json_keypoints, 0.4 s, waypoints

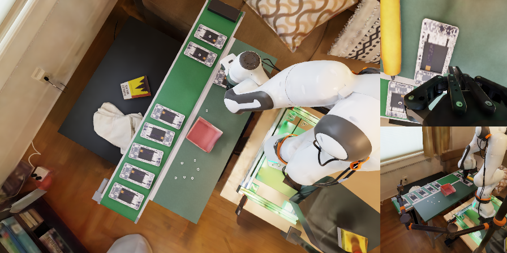R 368 -137 350, 2 -1 -100, -32 95 -1, 9. Camera 374 217 1407, 5 -8 -100, -85 -52 0
{"arm": {"points": [365.1, -136.0, 470.3, 372.2, -150.6, 350.5, 362.8, -122.8, 350.2]}}

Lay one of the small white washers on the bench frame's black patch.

{"arm": {"points": [380.8, -180.0, 444.6, 382.5, -189.5, 324.5, 379.7, -169.7, 324.6]}}
